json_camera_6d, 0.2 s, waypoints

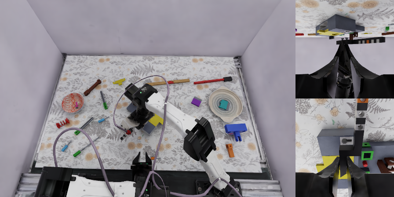R -19 110 857, -18 63 75, -76 -58 31, 12. L -21 245 749, 1 -23 97, -100 -1 1, 23. Camera 909, 0 -46 -89
{"right": {"position": [-0.019, 0.110, 0.857], "rotation": [-0.628, 0.514, -0.584, -0.757, -0.578, 0.306], "gripper": 0.012}, "left": {"position": [-0.021, 0.245, 0.749], "rotation": [-0.005, 0.974, 0.226, -1.000, -0.007, 0.008], "gripper": 0.023}}

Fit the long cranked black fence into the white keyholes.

{"right": {"position": [-0.021, 0.105, 0.860], "rotation": [-0.602, 0.554, -0.575, -0.780, -0.561, 0.276], "gripper": 0.000}, "left": {"position": [-0.021, 0.245, 0.749], "rotation": [-0.008, 0.974, 0.228, -1.000, -0.009, 0.005], "gripper": 0.023}}
